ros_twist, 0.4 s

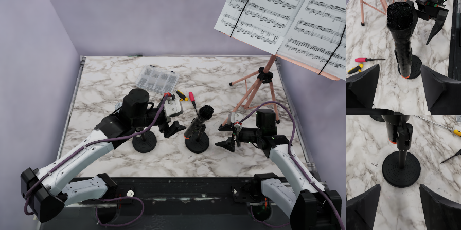R 204 -153 130, 28 89 -36, 96 -28 5, 64. L 204 10 287, 26 -92 -29, -96 -23 -15, 66. Camera -169 47 963, 50 -1 -87, -1 -100 0

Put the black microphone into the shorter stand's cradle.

right_twist: {linear: {x: 0.002, y: 0.000, z: 0.004}, angular: {x: 0.00, y: 0.00, z: 0.00}}
right_gripper: {position: 0.066}
left_twist: {linear: {x: 0.002, y: 0.000, z: -0.002}, angular: {x: 0.00, y: 0.01, z: -0.01}}
left_gripper: {position: 0.066}
